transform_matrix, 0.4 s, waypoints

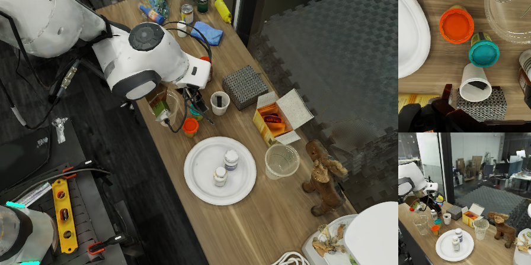R 569 173 138, 33 2 -95, -2 100 2, 81. Camera 364 -270 948, 18 38 -91, 90 -43 0
matrix: -0.945 -0.015 0.326 0.569 -0.009 1.000 0.020 0.173 -0.326 0.015 -0.945 0.138; gripper: 0.081

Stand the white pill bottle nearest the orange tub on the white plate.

matrix: -0.947 -0.002 0.323 0.607 -0.002 1.000 0.001 0.288 -0.323 0.000 -0.947 0.130
